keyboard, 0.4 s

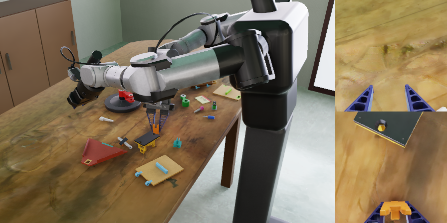R -44 770 1143, -10 86 -50, -98 0 19, 24. L -354 699 1210, -48 70 53, 75 0 67, 37. Camera 788, 0 51 86, 100 0 0

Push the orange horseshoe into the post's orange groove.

R> d1 r38 w16 k1 e5 l3 x24
